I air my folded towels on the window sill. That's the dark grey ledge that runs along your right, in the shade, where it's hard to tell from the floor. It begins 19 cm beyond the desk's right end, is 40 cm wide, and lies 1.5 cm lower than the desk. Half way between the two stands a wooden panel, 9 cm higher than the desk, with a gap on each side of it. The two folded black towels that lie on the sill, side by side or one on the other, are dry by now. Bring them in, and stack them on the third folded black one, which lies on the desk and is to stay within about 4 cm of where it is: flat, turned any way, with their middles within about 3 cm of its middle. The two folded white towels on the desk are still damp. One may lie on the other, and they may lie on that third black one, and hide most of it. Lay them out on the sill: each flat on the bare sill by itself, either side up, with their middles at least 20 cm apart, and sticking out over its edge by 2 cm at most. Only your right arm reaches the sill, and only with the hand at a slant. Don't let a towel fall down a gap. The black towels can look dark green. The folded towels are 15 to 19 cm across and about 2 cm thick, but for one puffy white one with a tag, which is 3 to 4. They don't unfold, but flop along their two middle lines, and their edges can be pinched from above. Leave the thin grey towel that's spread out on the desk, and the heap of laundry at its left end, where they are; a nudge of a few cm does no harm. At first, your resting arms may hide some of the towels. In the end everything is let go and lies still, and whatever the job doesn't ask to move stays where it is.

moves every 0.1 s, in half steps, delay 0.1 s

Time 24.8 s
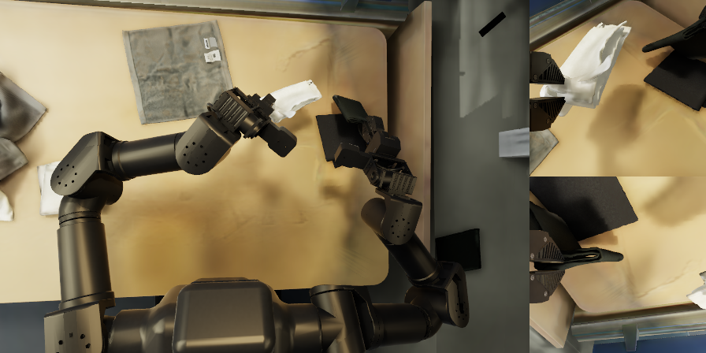C582 R610726289515578561518437576009e632685171 L536714297532588535441547434015e440682247

R460580413474500506491 L504502506
R473572432482500505491
R476578442484500505491 L500504498
R485576455488500503491 L502502498
R489572465490500503491 Le498484504
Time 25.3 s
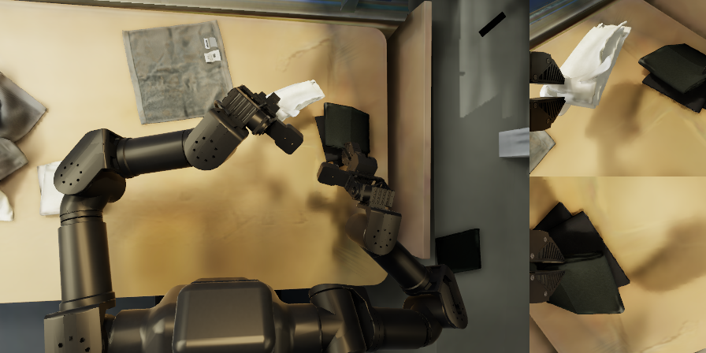C582 R601746271511588547520452586009e631687166 L538715298531589534441546434015e442678248

R494566476492502503491 Le496482504
R497558482494502502491 L496498502
R497532490
R498514494e502496502
R500504500e504492504
